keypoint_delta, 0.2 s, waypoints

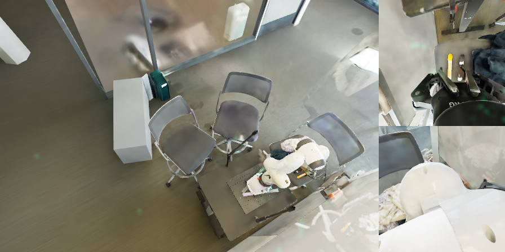R 1098 1918 553, 7 97 -21, -36 23 90, 56. Camera 1980, 0 87 49, 100 0 0

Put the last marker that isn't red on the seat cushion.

R507463507512496475486507533
